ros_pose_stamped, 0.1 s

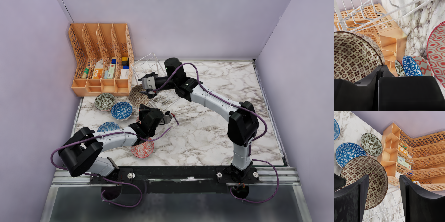R 349 155 276, 4 97 -24, 74 13 66, 51. L 320 157 145, 93 4 -37, -37 2 -93, 3. Camera -168 42 961, 49 -1 -87, -1 -100 0
right_pose: {position: {x: 0.3494, y: 0.1554, z: 0.2761}, orientation: {x: -0.326, y: -0.715, z: -0.571, w: 0.235}}
right_gripper: {position: 0.0510}
left_pose: {position: {x: 0.3199, y: 0.1574, z: 0.1455}, orientation: {x: -0.587, y: 0.584, z: -0.381, w: 0.411}}
left_gripper: {position: 0.0032}

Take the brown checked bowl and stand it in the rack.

right_pose: {position: {x: 0.3493, y: 0.1557, z: 0.2757}, orientation: {x: -0.326, y: -0.716, z: -0.571, w: 0.235}}
right_gripper: {position: 0.0498}
left_pose: {position: {x: 0.3209, y: 0.1587, z: 0.1544}, orientation: {x: -0.587, y: 0.570, z: -0.390, w: 0.422}}
left_gripper: {position: 0.0000}
